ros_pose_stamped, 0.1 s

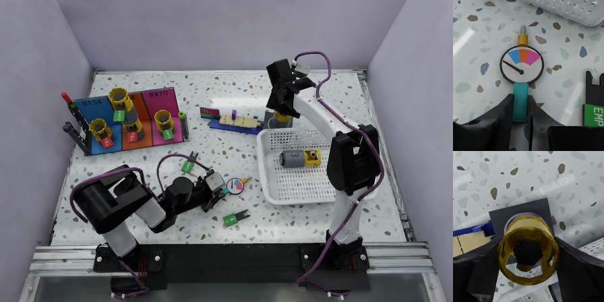R 465 -187 131, 58 -26 -77, -42 -91 -1, 56. L 208 31 25, 48 -80 -36, -86 -51 0, 18. Camera -165 19 967, 49 -1 -87, -1 -100 0
right_pose: {position: {x: 0.4655, y: -0.1869, z: 0.1308}, orientation: {x: 0.920, y: -0.201, z: 0.328, w: 0.069}}
right_gripper: {position: 0.0560}
left_pose: {position: {x: 0.2077, y: 0.0312, z: 0.0245}, orientation: {x: 0.717, y: -0.408, z: 0.492, w: 0.278}}
left_gripper: {position: 0.0176}

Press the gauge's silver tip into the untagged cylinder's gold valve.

right_pose: {position: {x: 0.4633, y: -0.1819, z: 0.1750}, orientation: {x: 0.918, y: -0.205, z: 0.331, w: 0.070}}
right_gripper: {position: 0.0423}
left_pose: {position: {x: 0.2057, y: 0.0338, z: 0.0206}, orientation: {x: 0.721, y: -0.409, z: 0.486, w: 0.276}}
left_gripper: {position: 0.0000}
